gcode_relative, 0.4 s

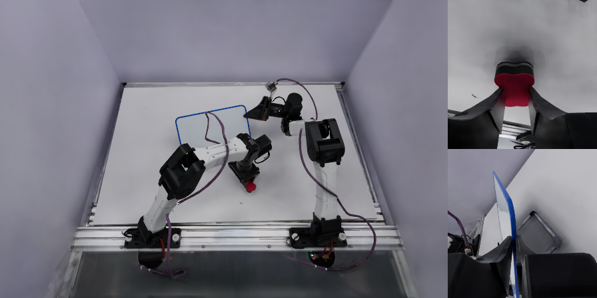R 481 -58 126, 19 98 2, 64 -10 -76, 8. L 213 -54 30, 3 1 -100, 57 -82 1, 28. Camera -159 42 959, 49 0 -87, 0 -100 0

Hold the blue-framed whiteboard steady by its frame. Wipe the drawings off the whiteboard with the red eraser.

T1 G91 G1 X0.0 Y0.0 Z0.0 A0.0 B0.0 C0.0 S0.0
T2 G91 G1 X0.1 Y-0.3 Z-0.8 A-0.1 B-0.1 C0.1 S0.0
